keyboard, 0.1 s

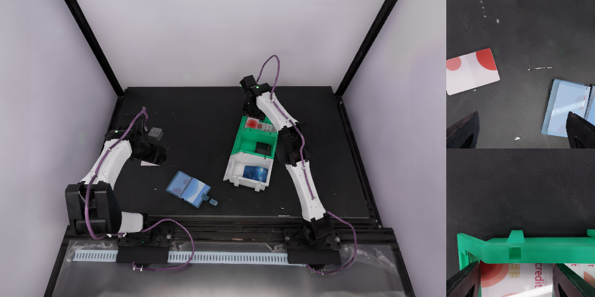R 130 898 716, 9 94 34, 96 2 -30, 53. L -278 839 469, 19 94 29, 95 -10 -30, 66. Camera 965, -1 86 51, 100 2 0

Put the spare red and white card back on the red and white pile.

R> x4 L> x1
